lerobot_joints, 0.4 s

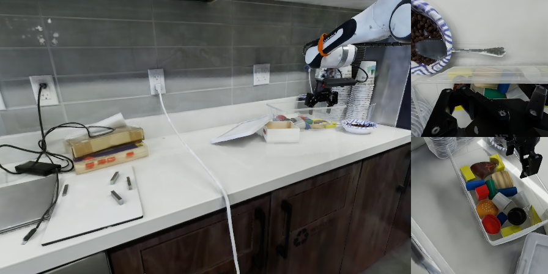R joints -17 51 -13 -63 11 117 -9, 715 -322 80, 5 -2 -100, 34 94 0, 88. Camera 43 627 329, 85 -42 -32, -45 -89 -4
{"j1.pos": -16.6, "j2.pos": 51.2, "j3.pos": -12.7, "j4.pos": -62.5, "j5.pos": 10.5, "j6.pos": 116.6, "j7.pos": -8.8, "grip.pos": 100}

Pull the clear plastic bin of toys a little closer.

{"j1.pos": -16.8, "j2.pos": 51.8, "j3.pos": -12.5, "j4.pos": -61.5, "j5.pos": 10.6, "j6.pos": 116.4, "j7.pos": -9.1, "grip.pos": 100}
